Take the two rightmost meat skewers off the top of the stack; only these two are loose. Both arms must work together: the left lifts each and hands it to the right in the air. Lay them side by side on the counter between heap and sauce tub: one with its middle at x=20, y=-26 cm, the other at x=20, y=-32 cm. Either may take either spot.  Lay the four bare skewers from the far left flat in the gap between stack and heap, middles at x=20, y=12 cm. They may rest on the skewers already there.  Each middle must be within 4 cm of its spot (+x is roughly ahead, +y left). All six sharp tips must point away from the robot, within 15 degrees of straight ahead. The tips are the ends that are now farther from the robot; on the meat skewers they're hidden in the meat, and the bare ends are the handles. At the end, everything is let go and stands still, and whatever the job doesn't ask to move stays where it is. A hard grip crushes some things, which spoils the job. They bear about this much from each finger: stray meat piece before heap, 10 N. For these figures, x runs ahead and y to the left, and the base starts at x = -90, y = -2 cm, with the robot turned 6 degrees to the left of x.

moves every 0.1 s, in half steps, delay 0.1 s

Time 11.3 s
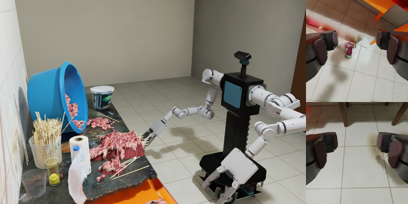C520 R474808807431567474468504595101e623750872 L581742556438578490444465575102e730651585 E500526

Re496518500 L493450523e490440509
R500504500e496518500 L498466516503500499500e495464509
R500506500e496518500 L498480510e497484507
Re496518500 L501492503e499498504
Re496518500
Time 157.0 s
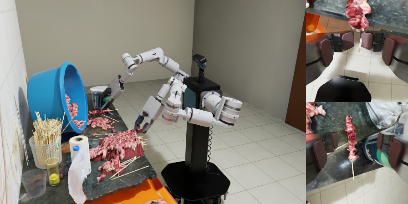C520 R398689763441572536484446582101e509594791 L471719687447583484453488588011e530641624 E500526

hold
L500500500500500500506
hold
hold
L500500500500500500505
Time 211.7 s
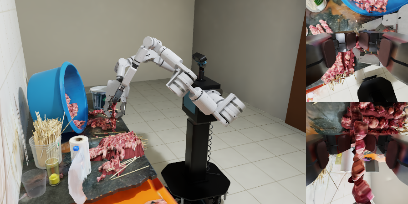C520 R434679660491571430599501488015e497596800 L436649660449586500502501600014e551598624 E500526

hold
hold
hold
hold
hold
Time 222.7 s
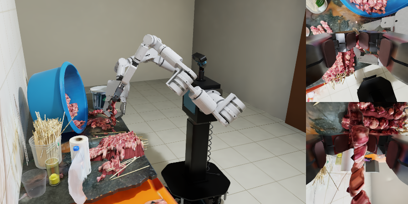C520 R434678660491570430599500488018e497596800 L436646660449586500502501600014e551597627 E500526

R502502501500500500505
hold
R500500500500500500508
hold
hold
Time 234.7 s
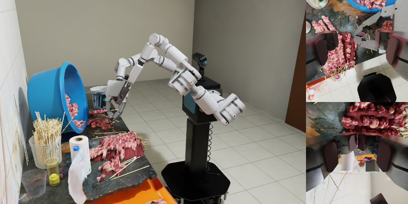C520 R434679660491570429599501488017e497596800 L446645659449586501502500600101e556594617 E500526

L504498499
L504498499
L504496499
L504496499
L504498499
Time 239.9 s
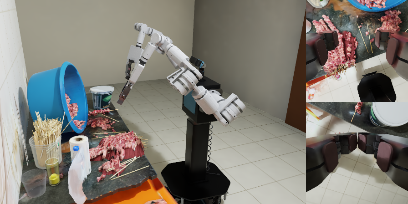C520 R449651809470594485432489573017e533582878 L448644659449586501502500600101e557593616 E495562

R505494527505490503500e511506515
R503496515502494502500e506504509
R501498506e503502505
hold
hold
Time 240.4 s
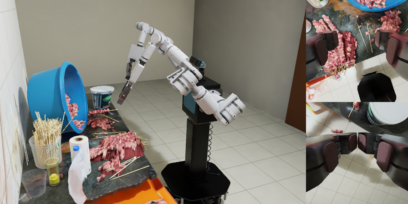C520 R450650813468594486429486569017e534583881 L448644659449586501502500600101e555595616 E495562

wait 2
L498520518498506498500e491508506
L498576569491524492500e462534515
L505644636486546487500e432568525
L529696700489566483500e412602533
L568714745495580485500e408628538
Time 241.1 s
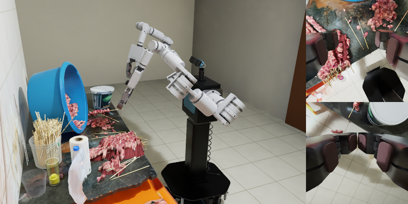C520 R449650813468594486429486569017e534583881 L450669684457590508532506594101e547606620 E495562

L555626652500548490500e446582524
L580610659506550491500e455588532
L621620722513570495500e447624542
L660612740520574494500e450638553
L638558685521556496500e471610543
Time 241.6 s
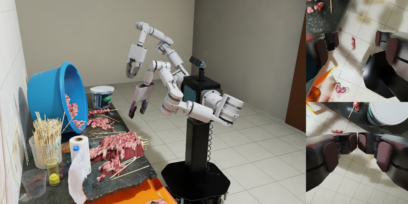C520 R449650813468594486429486569017e534583881 L477703739476590536580498559101e532632628 E495562

L590524612515532497500e486566530
L536508542506512499500e495526513
L507502507
hold
hold
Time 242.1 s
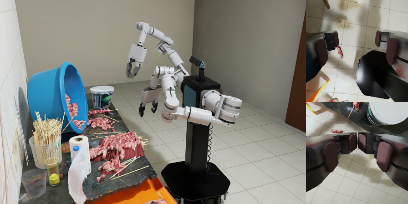C520 R450650813468594486429486570017e535583881 L488706753483588544588493547101e528646634 E495562

hold
L498506498e500506502
L489526492498498498500e496528501
L477554483e494556501
L471582474498494498500e495584497
L472606468496492497500e500608498
L475626464495492495500e508626502
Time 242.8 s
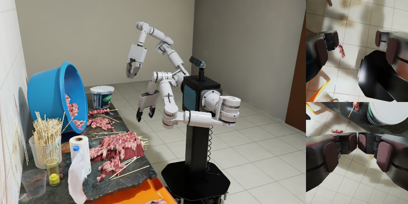C520 R450650813468594486429486570017e535583881 L481722747481589542586494551101e529662634 E495562

L483642462495492495500e519640506
L496656458495490495500e535650507
L515664458493488493500e551654510
L531666457494488491500e566650517
L545664458494488491500e580642520
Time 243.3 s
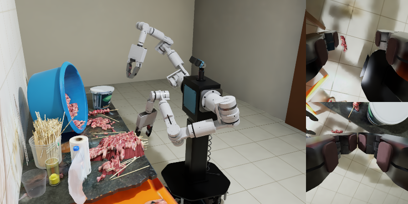C520 R450650813468594486429486570017e535583881 L479761735481592534580494559101e538697636 E495562

L559656459492486488500e587628524
L573642460490488488500e592612529
L576624464492490490500e593596527
L575604470494490491500e587578524
L569584473494492491500e575558521
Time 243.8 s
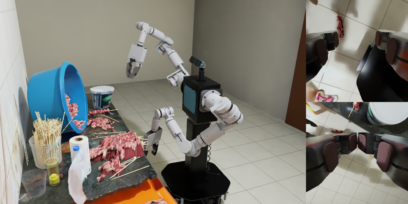C520 R450650813468594486429486569017e535583881 L495796724485596525573493568101e558724642 E495562

L555560480493494493500e556540517
L535534491496496497500e535522511
L515512499e514510503
L504502499
hold
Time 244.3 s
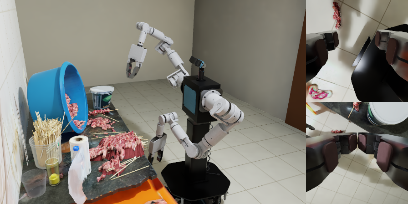C520 R450650813468594486429486569017e535583882 L503804721487597522570493571101e568732645 E495562

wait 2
B501496494
B502491489
B503487483
B504484481
B505482478
B505482477
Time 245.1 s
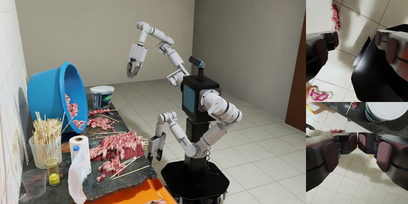C520 R450650820468594487431486571017e537583886 L501804727488597522572493569101e565732648 E495562

B506482477
B506482477
B506482477
B505483477
B505483477
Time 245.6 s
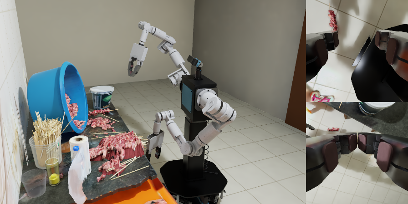C520 R452650832467594488435486575017e542583893 L498804736489597523576493565101e558732654 E495562

B505483476
B505482476
B506482476
B506482476
B506482476
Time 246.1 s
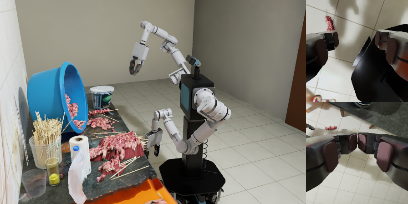C520 R454650843467594490439486578017e547583900 L495804746490597523579493561101e551732661 E495562

B505483477
B505483477
B505483477
B505483477
B506482476
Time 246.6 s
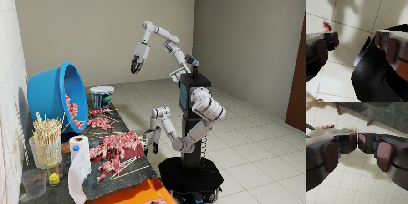C520 R457650855466594492443486581017e552583907 L493804755491597524582493557101e544732668 E495562

B506482476
B506482476
B505482477
B505483477
B505483477
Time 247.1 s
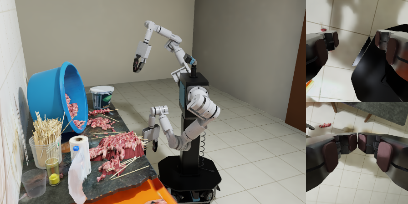C520 R460650866466594494447486583017e558583914 L491804765493597524584493553101e538732675 E495562

B505483477
B505483476
B505482476
B505482476
B504482476
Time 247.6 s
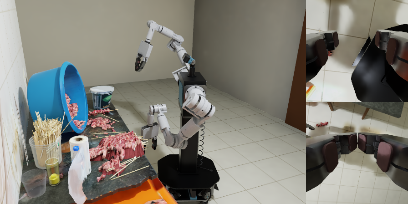C520 R464650878466594495451486586017e564583920 L490804775494597524587493549101e532732683 E495562

B504482477
B504482477
B503482477
B503482477
B503482476
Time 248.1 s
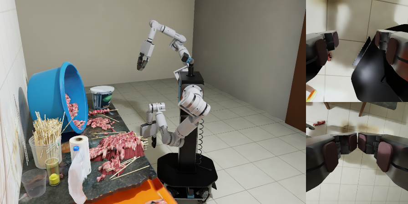C520 R468650889465594497455486588017e570583926 L489804785495597525589493545101e527732691 E495562

B504482476
B504482476
B504482476
B503482476
B503482477
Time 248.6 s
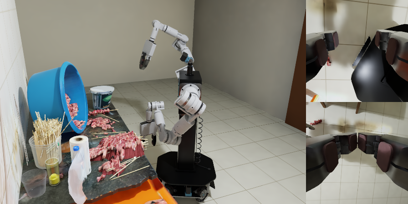C520 R473650899465594499460486590017e577583932 L489804795496597525591493540101e522732699 E495562

B503482477
B504482477
B504482477
B504482477
B504482476
